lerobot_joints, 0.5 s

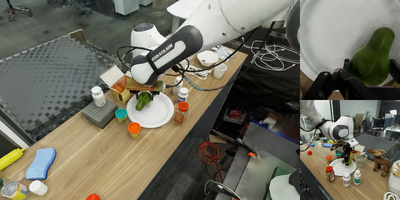R joints 6 35 -5 -105 3 139 52, 649 12 42, 0 0 -100, 81 58 0, 62. Camera 285 415 644, 42 -51 -75, -77 -64 0
{"j1.pos": 5.6, "j2.pos": 35.0, "j3.pos": -5.1, "j4.pos": -105.1, "j5.pos": 3.0, "j6.pos": 139.2, "j7.pos": 52.4, "grip.pos": 75}

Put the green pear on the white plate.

{"j1.pos": 5.6, "j2.pos": 35.4, "j3.pos": -5.1, "j4.pos": -106.1, "j5.pos": 2.8, "j6.pos": 140.7, "j7.pos": 52.4, "grip.pos": 26}
